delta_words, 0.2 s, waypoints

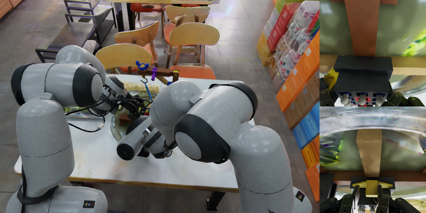R -76 918 609, 14 66 74, -98 0 18, 35. L -80 920 685, 62 78 -8, 16 -2 99, 79. Camera 952, 0 78 63, 100 0 0

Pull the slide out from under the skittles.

R left 2 down 3 away 3 ccw 1 open 1 L right 0 tipleft 1 close 40
